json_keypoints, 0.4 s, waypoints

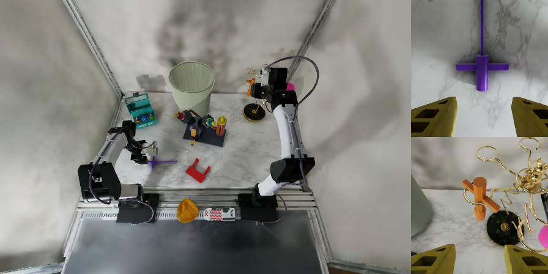R 447 -283 365, 81 4 -59, 5 -100 0, 39. L 210 281 94, 2 -26 -97, -100 -4 -1, 45. Camera -172 -11 952, 51 -2 -86, 0 -100 2
{"right": {"points": [350.4, -288.1, 436.1, 445.6, -253.7, 365.1, 448.7, -313.0, 365.4]}, "left": {"points": [207.4, 312.2, 210.2, 177.3, 279.5, 94.1, 242.0, 282.3, 94.6]}}

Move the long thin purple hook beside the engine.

{"right": {"points": [350.4, -288.1, 436.1, 445.5, -253.3, 365.2, 448.7, -313.3, 365.4]}, "left": {"points": [208.2, 324.3, 151.3, 177.8, 291.9, 35.1, 243.0, 294.4, 35.7]}}
